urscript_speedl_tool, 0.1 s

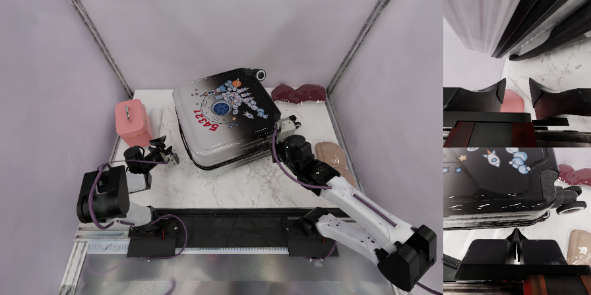R 176 674 388, -27 46 85, 95 0 31, 0. L -266 760 465, 57 21 79, 28 85 -43, 54. Camera 856, -2 87 50, 100 3 0

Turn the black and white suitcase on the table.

speedl(in_tool([0.000, 0.000, 0.000, 0.00, 0.00, 0.00]), a=5) # right
rq_move(255) # right
speedl(in_tool([-0.030, 0.047, 0.071, -0.16, 0.34, 0.57]), a=5) # left
rq_move(97) # left
